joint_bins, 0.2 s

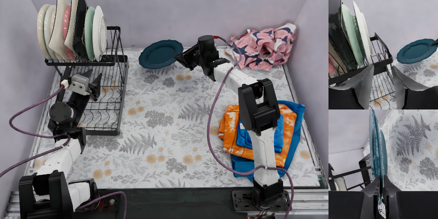R joints 20 129 100 1 -11 74, 569 -22 153, 75 47 -46, -28 -41 -87, 5. L joints 6 64 25 57 27 3, 365 271 298, 89 -35 28, -30 -93 -20, 30. Camera -185 18 964, 52 2 -86, 0 -100 -2

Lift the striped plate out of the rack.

128 132 126 134 128 129 0 136 141 133 137 133 117 84
